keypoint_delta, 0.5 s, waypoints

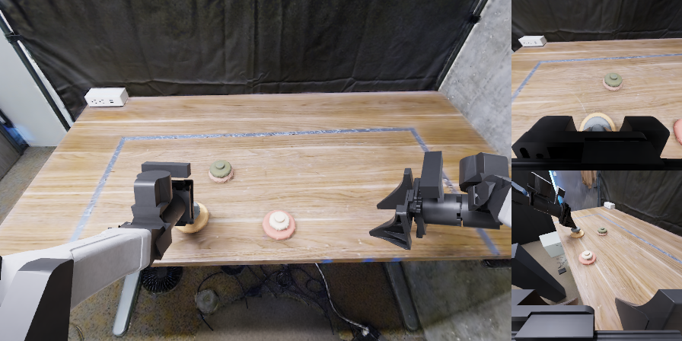R 261 505 321, -78 48 41, 47 0 88, 74. L -182 561 394, 4 53 85, 100 1 -5, 23. Camera 626, -1 73 68, 100 1 0

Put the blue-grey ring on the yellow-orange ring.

R500500500 L501502507477501499523501497
